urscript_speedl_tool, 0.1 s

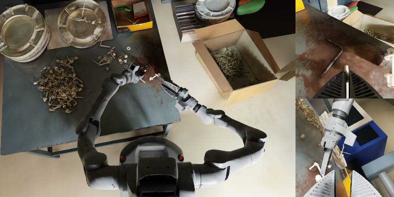R 103 1224 549, -76 4 65, 28 -88 37, 32. L -40 1345 693, 47 71 53, 77 -3 -64, 6. Camera 1389, 0 94 34, 100 0 0

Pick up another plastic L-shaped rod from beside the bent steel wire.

speedl(in_tool([0.041, 0.020, -0.016, -0.01, 0.12, -0.62]), a=5) # right
rq_move(184) # right
speedl(in_tool([0.053, 0.051, -0.087, -0.16, 0.16, -0.50]), a=5) # left
rq_move(255) # left
